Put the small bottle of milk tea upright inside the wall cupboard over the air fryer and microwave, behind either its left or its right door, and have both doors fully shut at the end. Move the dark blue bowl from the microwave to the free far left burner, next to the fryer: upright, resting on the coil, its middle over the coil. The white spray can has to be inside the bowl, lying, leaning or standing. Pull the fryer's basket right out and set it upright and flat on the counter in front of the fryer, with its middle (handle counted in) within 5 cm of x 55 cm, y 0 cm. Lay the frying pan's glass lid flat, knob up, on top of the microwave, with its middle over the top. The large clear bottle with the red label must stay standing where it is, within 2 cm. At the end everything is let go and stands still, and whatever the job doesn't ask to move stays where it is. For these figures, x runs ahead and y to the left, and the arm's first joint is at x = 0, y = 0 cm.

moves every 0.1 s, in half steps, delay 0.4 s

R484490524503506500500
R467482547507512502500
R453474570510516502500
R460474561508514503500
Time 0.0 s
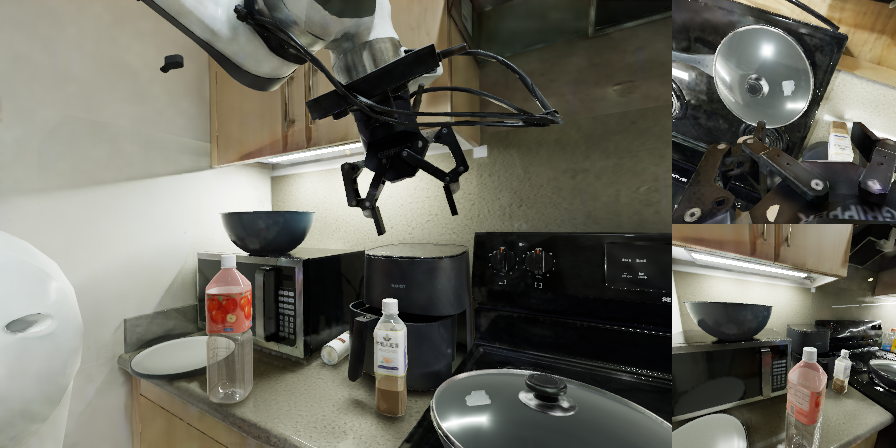C500 R526504353529596503411526537088e421440266

R459470562508516503494
R459468565508518506494
R451466575509522508495
R460472561507518508500
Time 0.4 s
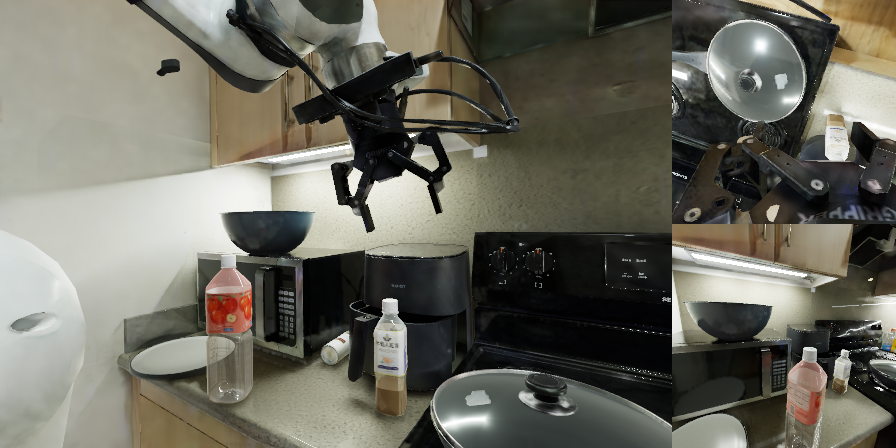C500 R522503359530595505413525541088e421440266

R460470564507518508500
R457470567507518508500
R452466576508520509500
R460472561505516509500
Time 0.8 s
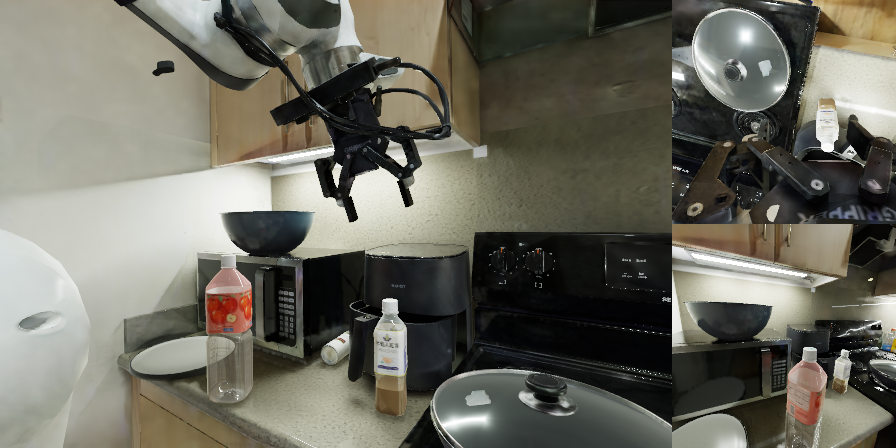C500 R515499368530595508416522549082e421440268

R460472564505518509495
R457470567505520509495
R451468577508522509495
R459472562507516508500
